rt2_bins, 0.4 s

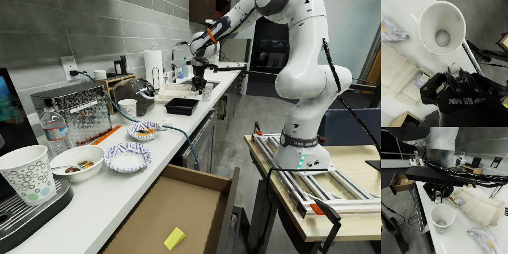R 361 -538 82, -1 0 -100, -55 84 0, 32. Camera 426 613 377, -1 -90 -43, -100 1 0

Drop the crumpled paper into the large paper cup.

0 128 128 166 128 128 129 254
